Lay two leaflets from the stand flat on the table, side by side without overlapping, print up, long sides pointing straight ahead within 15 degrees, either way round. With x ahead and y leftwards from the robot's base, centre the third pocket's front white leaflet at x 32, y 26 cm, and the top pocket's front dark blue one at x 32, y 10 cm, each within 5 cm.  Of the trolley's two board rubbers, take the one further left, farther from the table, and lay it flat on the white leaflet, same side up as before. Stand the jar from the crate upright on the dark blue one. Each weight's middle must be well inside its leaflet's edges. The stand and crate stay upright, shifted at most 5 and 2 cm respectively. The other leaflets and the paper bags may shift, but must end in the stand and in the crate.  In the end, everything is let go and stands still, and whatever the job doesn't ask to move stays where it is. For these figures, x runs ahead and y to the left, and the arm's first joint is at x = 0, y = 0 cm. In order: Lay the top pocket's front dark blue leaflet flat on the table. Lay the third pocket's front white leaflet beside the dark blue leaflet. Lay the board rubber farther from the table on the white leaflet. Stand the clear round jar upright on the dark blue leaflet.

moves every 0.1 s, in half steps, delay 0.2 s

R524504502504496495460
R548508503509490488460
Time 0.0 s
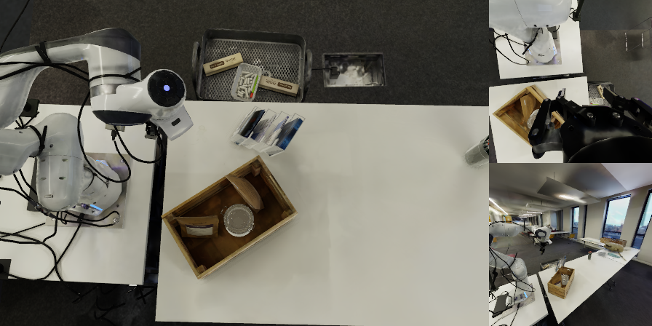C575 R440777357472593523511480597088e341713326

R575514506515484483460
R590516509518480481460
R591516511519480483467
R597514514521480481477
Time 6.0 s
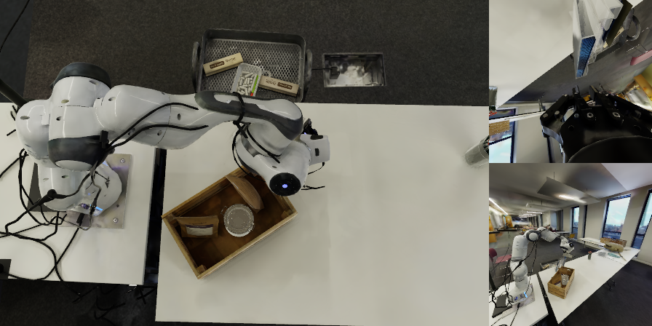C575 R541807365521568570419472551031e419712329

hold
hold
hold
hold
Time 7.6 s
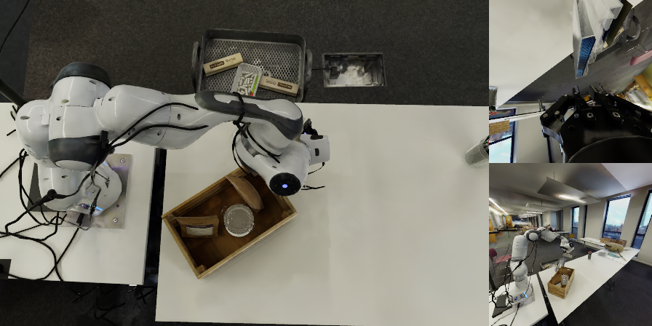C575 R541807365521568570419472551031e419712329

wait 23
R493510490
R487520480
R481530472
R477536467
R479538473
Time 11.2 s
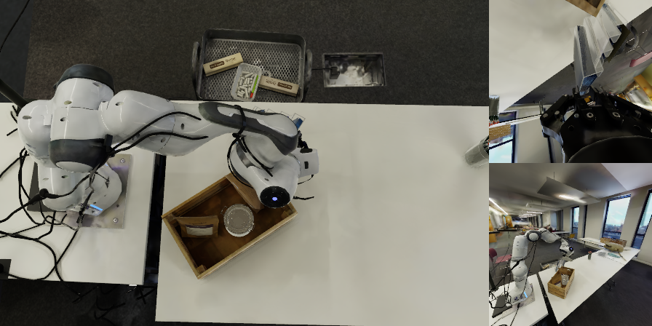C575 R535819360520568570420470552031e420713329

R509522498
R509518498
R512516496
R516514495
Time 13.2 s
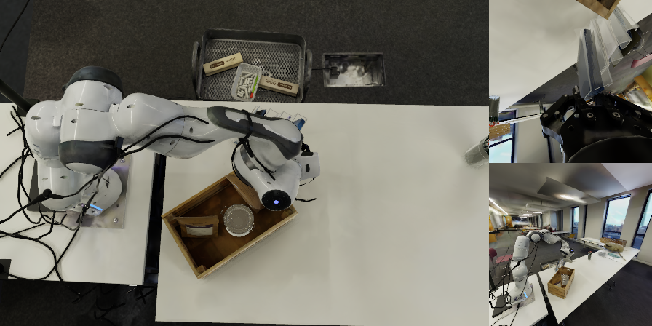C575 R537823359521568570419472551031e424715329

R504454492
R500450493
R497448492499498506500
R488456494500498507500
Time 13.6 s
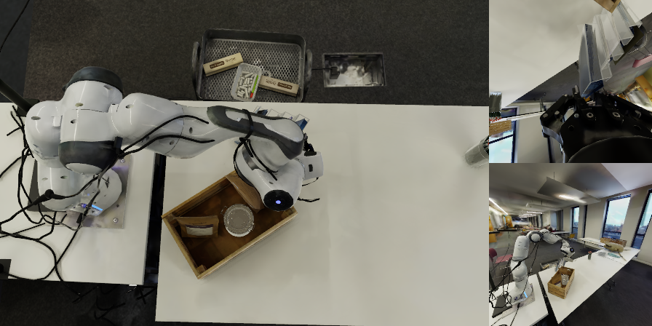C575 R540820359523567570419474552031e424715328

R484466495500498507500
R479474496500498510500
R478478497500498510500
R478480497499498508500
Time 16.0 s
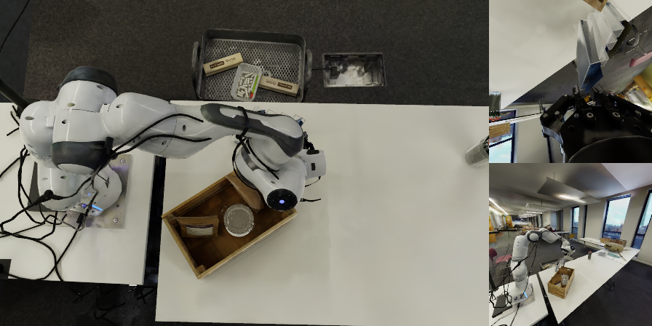C575 R539814358520568570419471551031e421713328

hold
hold
hold
hold
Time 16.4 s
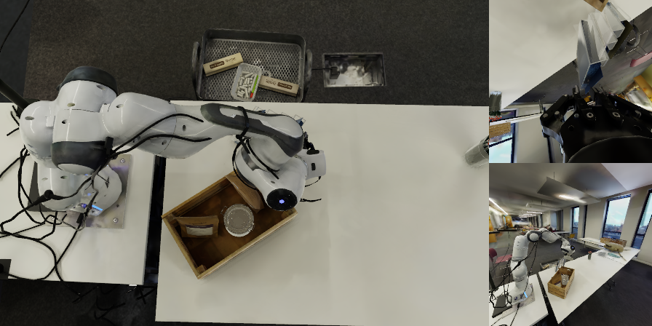C575 R539814358521568570419472551031e421713328

hold
hold
hold
hold
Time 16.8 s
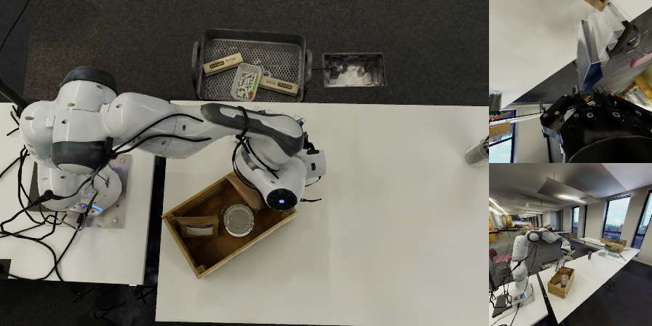C575 R539814358521568570419472551031e421713328

hold
hold
hold
hold
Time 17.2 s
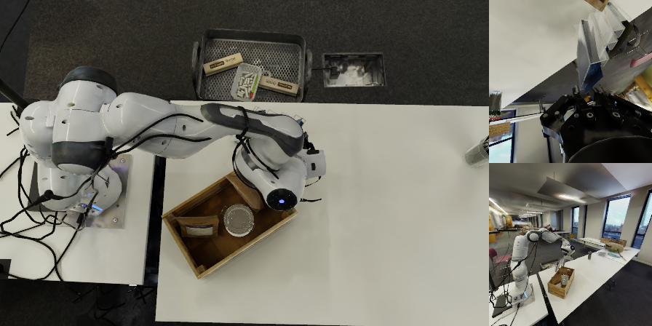C575 R539814358521568570419472551031e421713328

hold
hold
hold
hold
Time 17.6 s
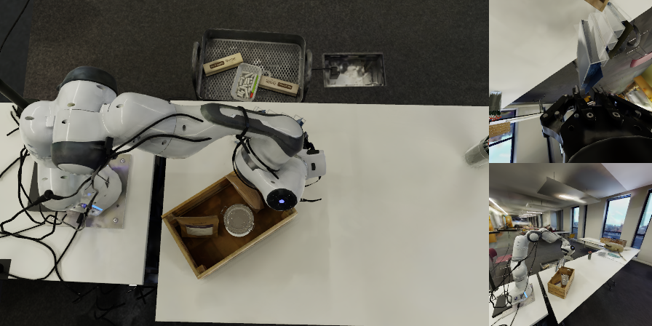C575 R539814358521568570419472551031e421713328

hold
hold
hold
hold
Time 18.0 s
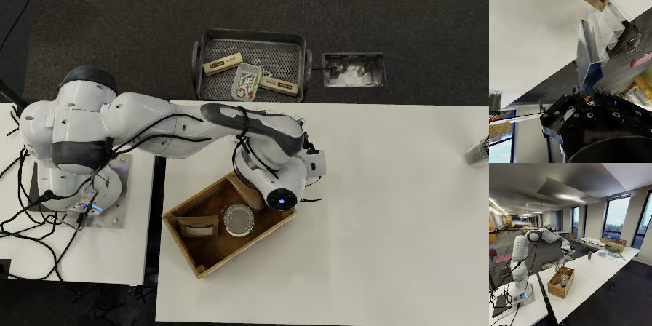C575 R539814358521568570419472551031e421713328

hold
hold
hold
hold
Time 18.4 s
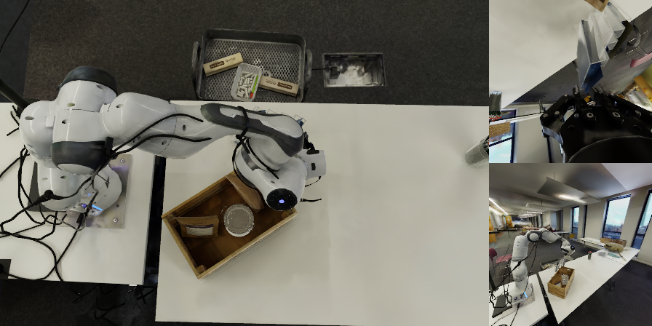C575 R539814358521568570419472551031e421713328

hold
hold
hold
hold
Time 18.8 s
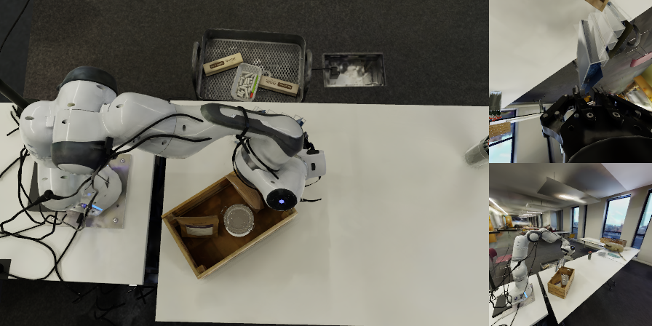C575 R539814358521568570419472551031e421713328

hold
hold
hold
hold
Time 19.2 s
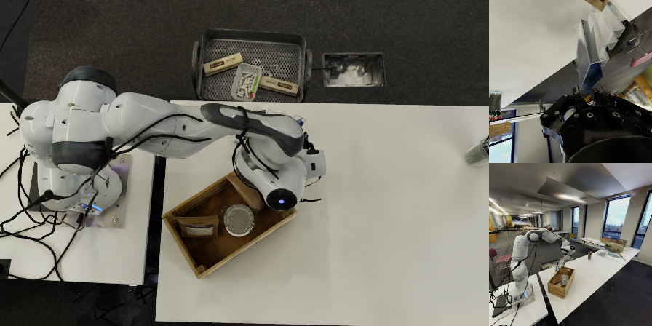C575 R539814358521568570419472551031e421713328

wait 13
R494496505500500500469
R486492511500500500469
R480490513500500500472
R475490514501500502482
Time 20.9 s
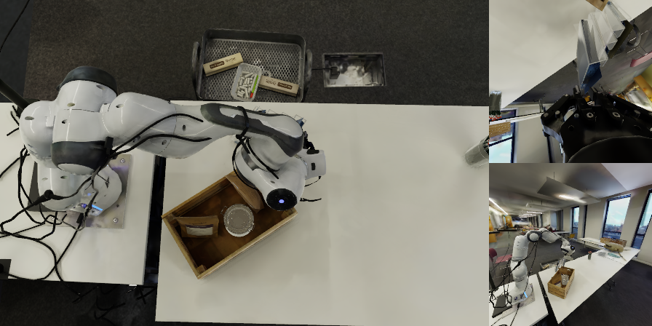C575 R539814358521568570419472551023e421713328

R476488511501502502492
R477486510
R484478505
R490472503
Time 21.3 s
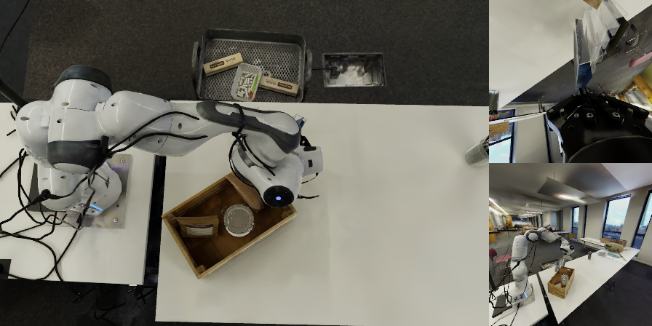C575 R537813360521568571419472551001e419712328

R497464500
R499462498
R498472497
R495482496499500506500
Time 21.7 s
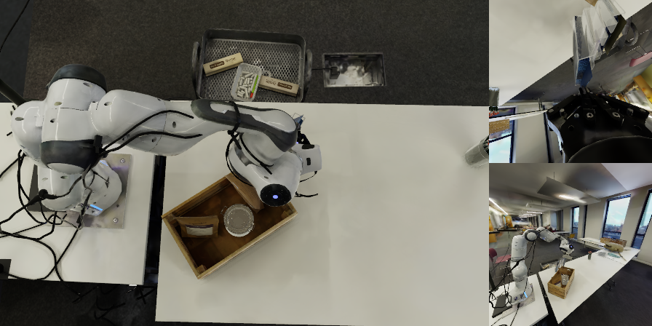C575 R536809360522567571418473551001e417711328

R495492496498500507500
R493498498498500507500
R492500496499500508499
R492500496499500508500
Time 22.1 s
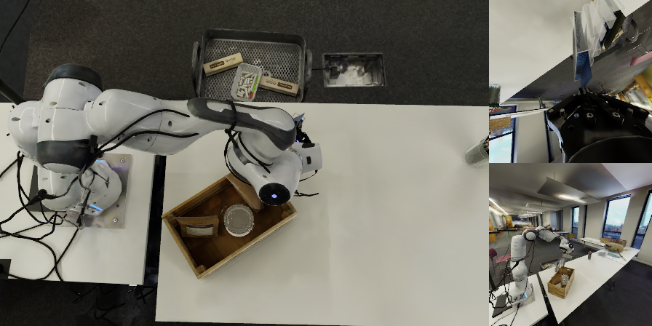C575 R537806360523566571418474551001e415710327

R493500498498498507500
R494498499499498506500
R496496501
R496498501
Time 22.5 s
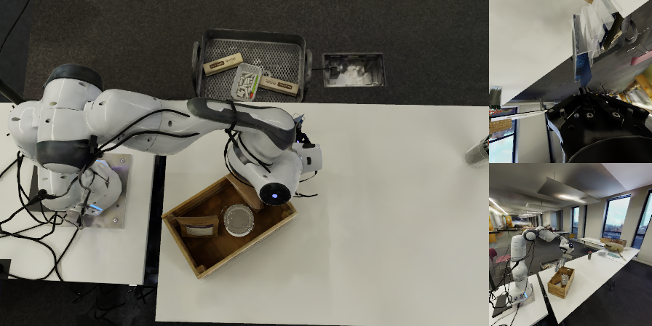C575 R536806360522568570419472552001e415710327

hold
hold
hold
hold
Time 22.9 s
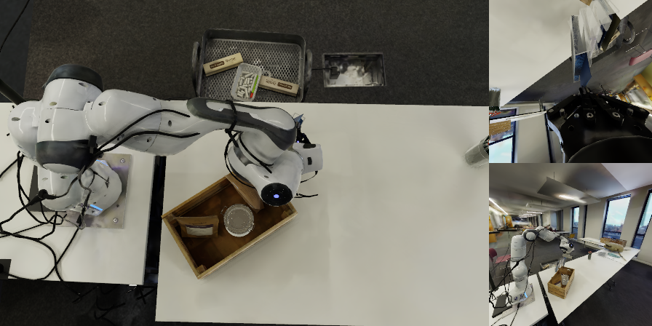C575 R536806360521568571419471552001e415710327

hold
hold
hold
hold
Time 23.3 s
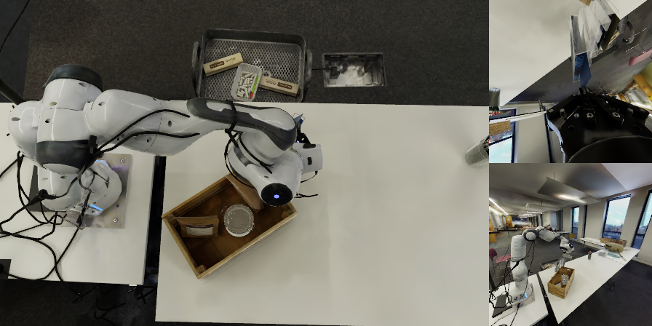C575 R536806360521568571419471551001e415710327

hold
hold
hold
hold
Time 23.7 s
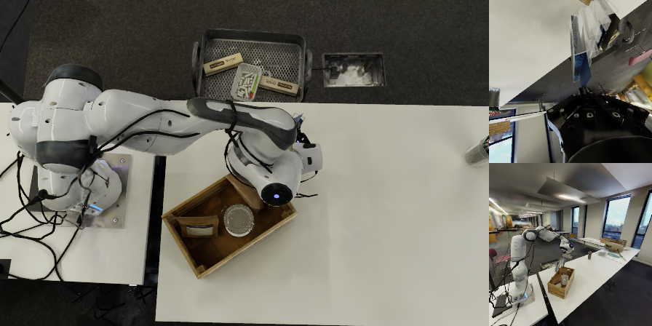C575 R536806360521568571419471551001e415710327

hold
hold
hold
hold
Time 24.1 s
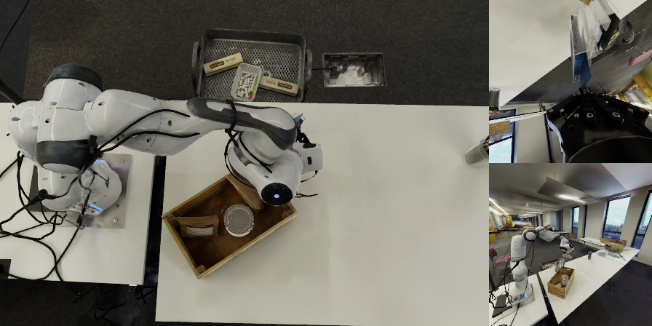C575 R536806360521568571419471551001e415710327

hold
hold
hold
hold
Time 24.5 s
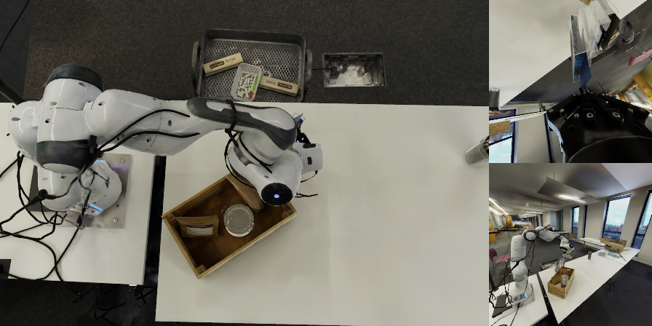C575 R536806360521568571419471551001e415710327

hold
hold
hold
hold
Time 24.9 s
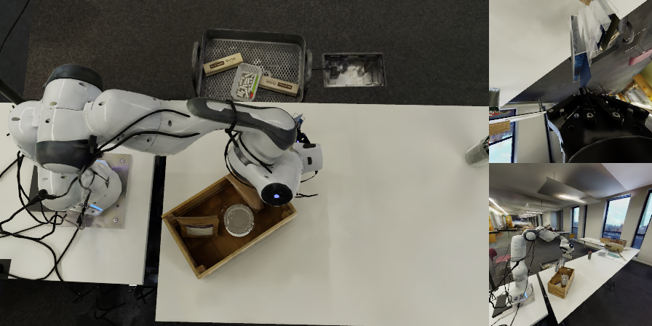C575 R536806360521568571419471551001e415710327

hold
hold
hold
hold
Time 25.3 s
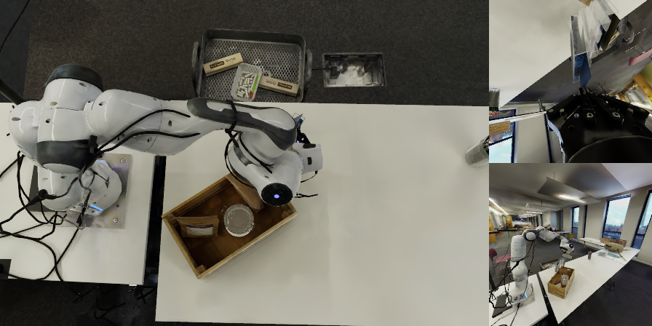C575 R536806360521568571419471551001e415710327

hold
hold
hold
hold
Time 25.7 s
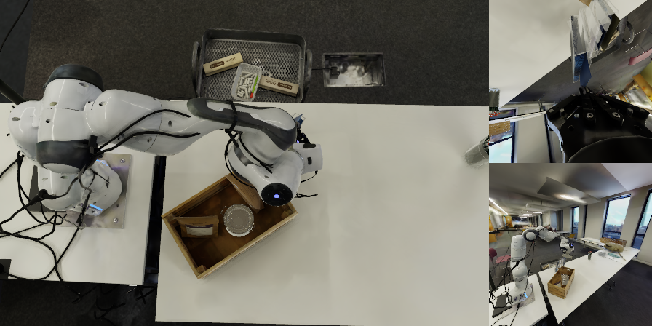C575 R536806360521568571419471551001e415710327

hold
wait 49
R506474495
R511448491
R518416484
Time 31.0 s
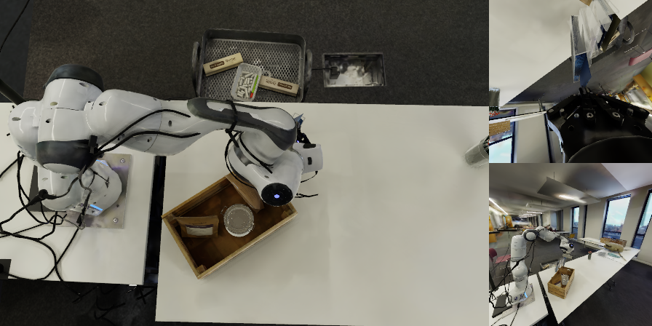C575 R536806360521568571419471551001e415710327

R516392478
R512374473
R510368470498498507499
R479384483493488508499
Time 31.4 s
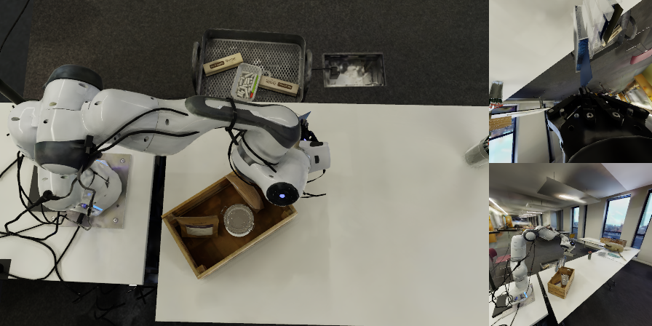C575 R541796358523567571419473551001e415710327

R452404499487478510499
R422446520481468512499
R406478532479464511500
R412496533480468510500
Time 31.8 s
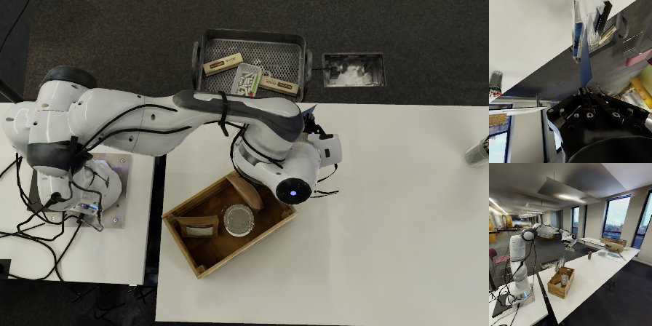C575 R540780357519569570415475546001e412709326

R407506536479468509500
R398510535478464507500
R405508528480468507499
R398506528479466506499
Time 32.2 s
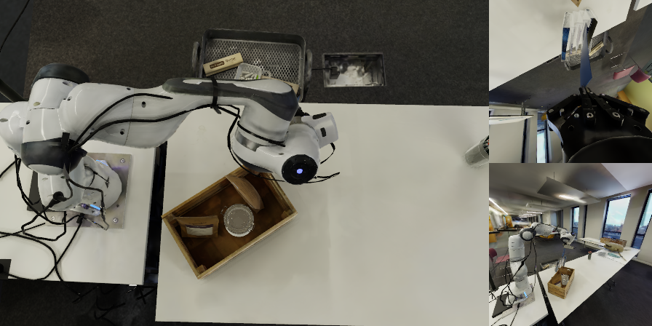C575 R531779362505576565409477534001e409708327

R392508527479464506499
R401506523481466505499
R397506524481464505499
R393508524478462504499
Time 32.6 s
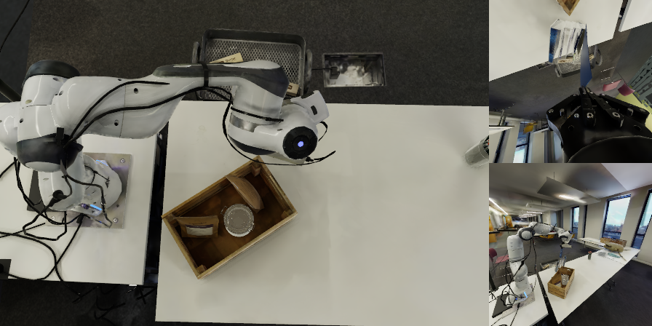C575 R520780368493581558405478520001e406707328

R402508520481468505499
R397508521478466504499
R392510520478462504499
R406508512480466503500
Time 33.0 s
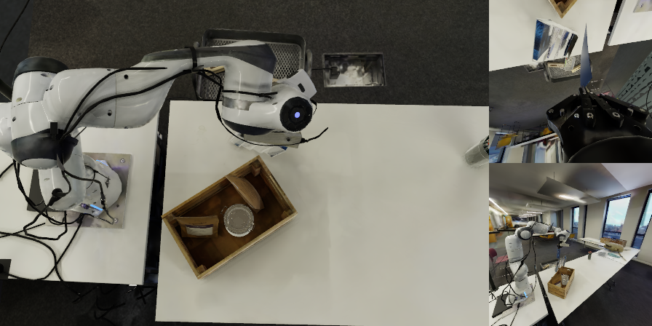C575 R510782374483585549403478505001e403706329

R403510514480464503500
R399514512477460503500
R414512503480468503500
R412514504478464504500
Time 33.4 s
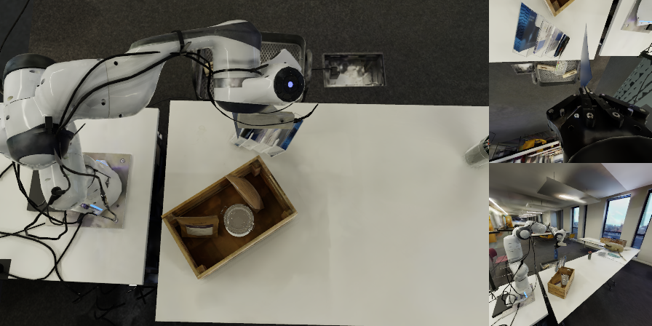C575 R499784380475589538403477490001e400705330

R406516502478460504500
R400522501475452504500
R397526504475450504500
R399528500472448504500
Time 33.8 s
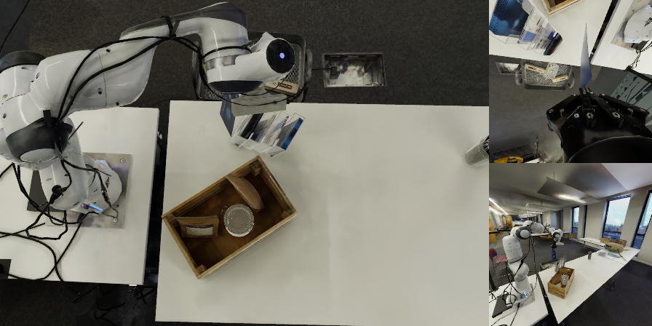C575 R488787384468591525407474474001e398705332

R405528495474448505500
R412530487475448504500
R417532483475448504500
R423536479475448504500
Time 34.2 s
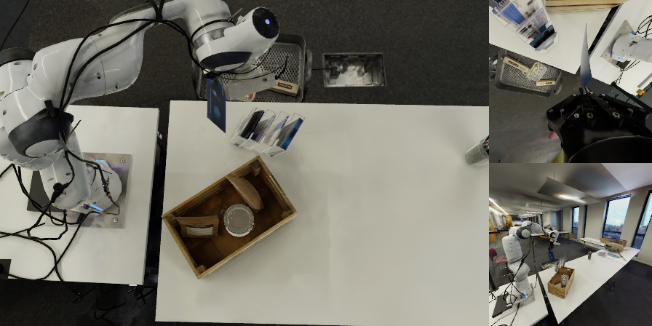C575 R476792388462592505417468453001e396705334

R426536476475446504500
R429538474476446505500
R432538474476446505500
R433538476476446505500
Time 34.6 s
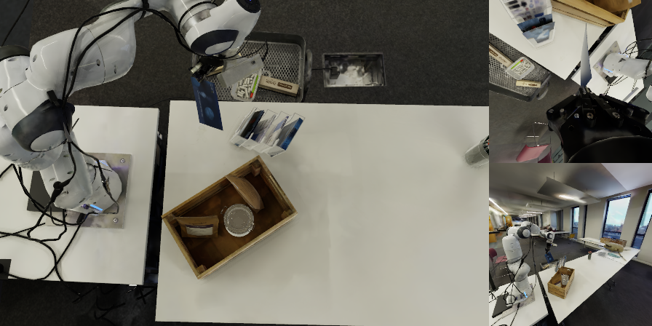C575 R465798389461591486433462436001e395705336

R436538476475446504500
R439538476475446504500
R443538475475446504500
R452538474475448504500
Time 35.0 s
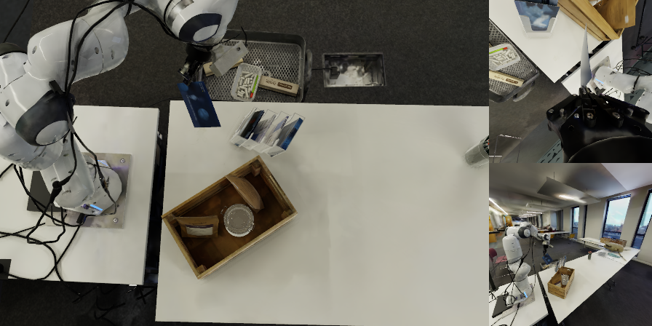C575 R456805389465588468454454424001e394705338

R460538470475448504500
R467538467476448505500
R473538465476446505500
R481536462476446505500
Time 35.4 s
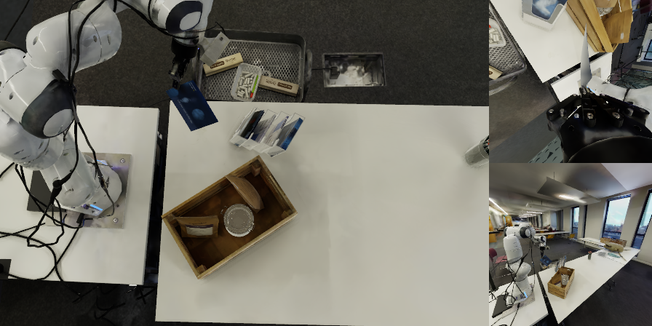C575 R448812389474583451476445420001e394705341

R488536461477446503500
R495536458477446503500
R501536456478446504500
R506534452478448504500
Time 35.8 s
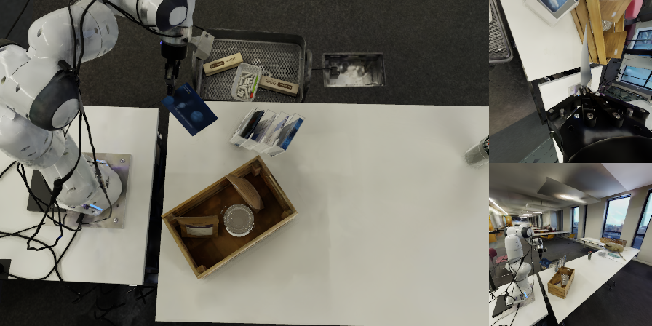C575 R443818385485576437500436423001e394706344

R511534451476448505500
R512534450476446505500
R513534452476446505500
R513532452478446504500
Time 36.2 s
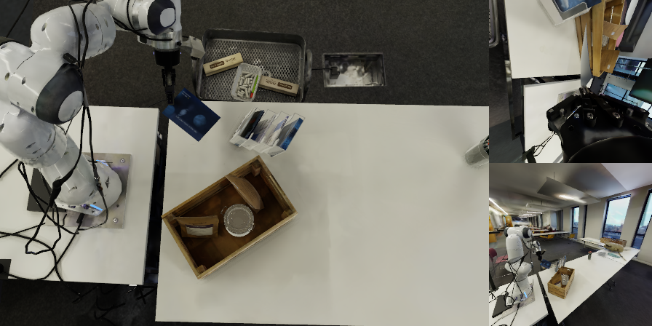C575 R443824380500569427522429433001e395706346

R513532452478446504500
R513530452478446504500
R513530452478444504500
R513530455476444505500
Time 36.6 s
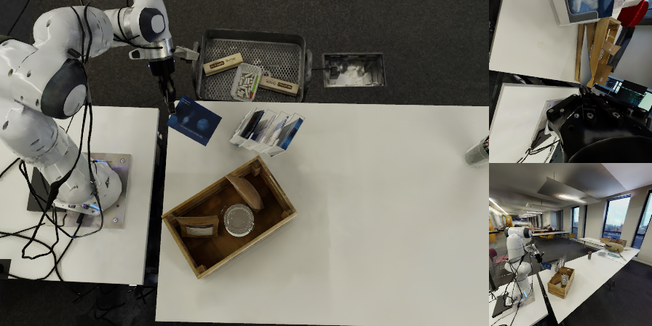C575 R444830374517561423541424449001e395707348

R513528455478444507500
R513530455478446507500
R513530452479446506500
R518538441481452505500
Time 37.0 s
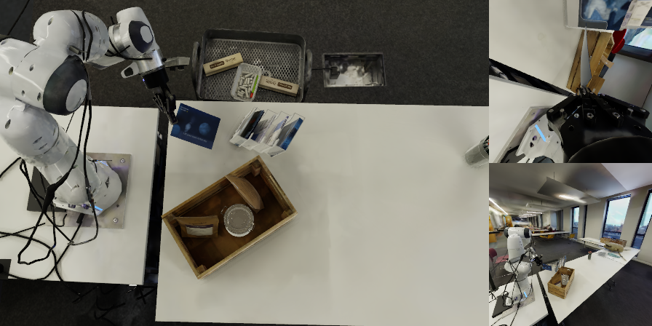C575 R445836369535554423555422471001e395707350

R519544430482456503500
R516534439487468503500
R518536435493480500500
R522536433498488497500
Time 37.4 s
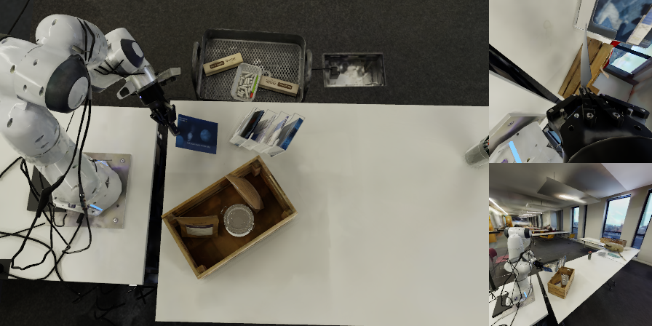C575 R446843362550548428563423492001e395708351

R523528445500494497500
R520528444
R519526450
R519524453504500495500
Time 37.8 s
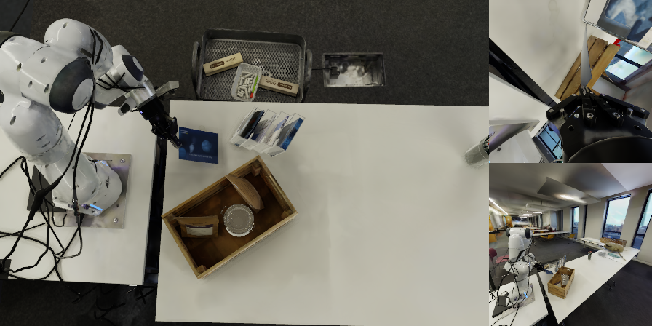C575 R448848354554547430565424499001e398709351

R515522458504500495500
R513522465504500495500
R512520473504498495500
R510520477504498495500
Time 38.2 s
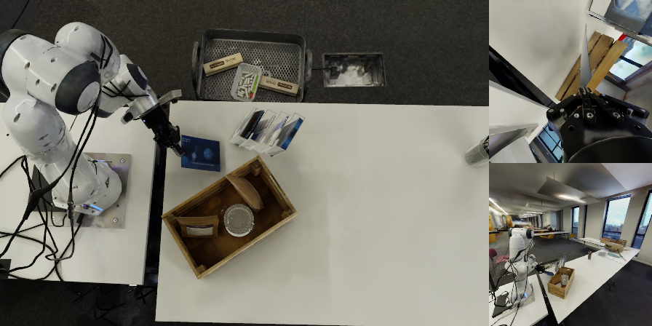C575 R449852348554547430565424499001e401710352

R510518480
R509518483
R509520485
R509518488
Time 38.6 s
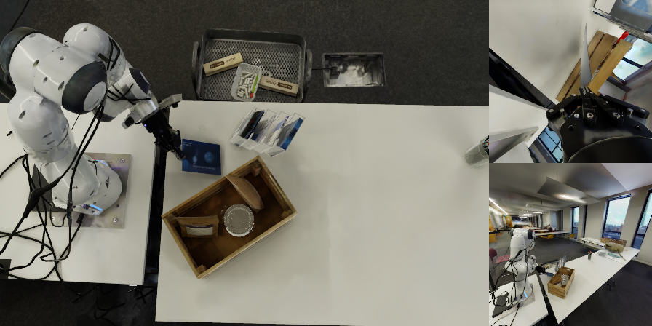C575 R450855346555547430565424499001e404711354

R510512490
R511508494
R512504496
R515502496
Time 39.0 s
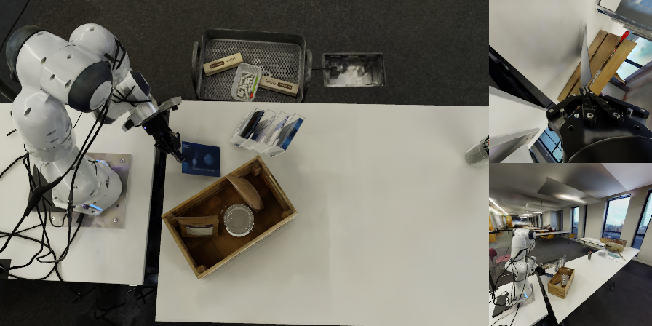C575 R449857345555547430565424500001e406712355

R514500495
R514500495
R511500494
R505500496
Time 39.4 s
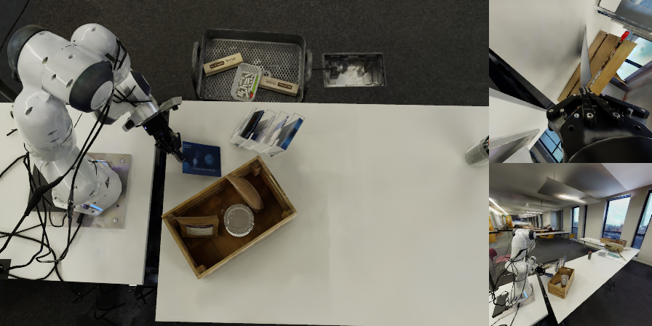C575 R450857345555547431564423499001e407713355

hold
hold
hold
hold
